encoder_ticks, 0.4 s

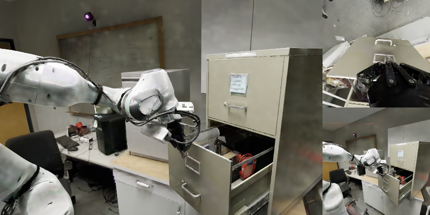R joints -13 -32 -19 -142 -14 130 -1, 390 -261 392, 28 -18 -94, 38 92 -6, 0. Camera -182 -543 738, 81 54 -24, 54 -84 -4
1904,1680,1832,433,1885,3528,2034,0

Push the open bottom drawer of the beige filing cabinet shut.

1898,1714,1826,426,1905,3634,2098,0
